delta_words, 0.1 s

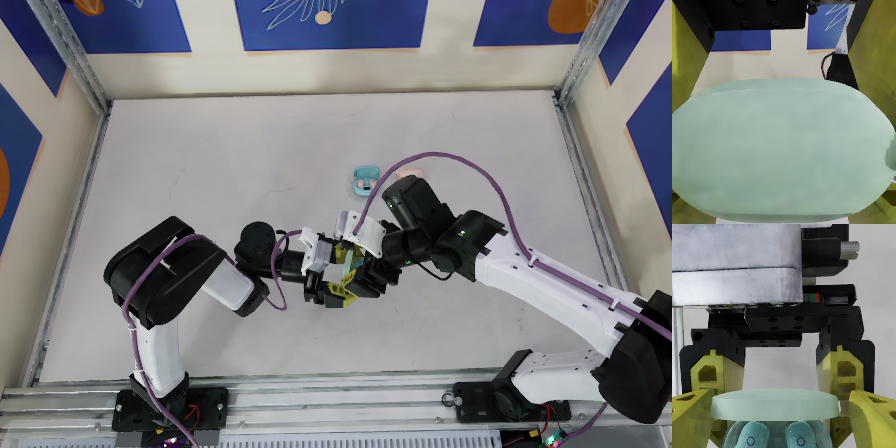R 14 777 379, -70 70 13, 20 2 98, 67. L 28 820 372, 98 1 -17, -17 -1 -98, 58. Camera 959, -1 86 51, 100 2 0

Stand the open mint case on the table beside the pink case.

R up 1 tipaway 0 close 9 L right 0 close 11
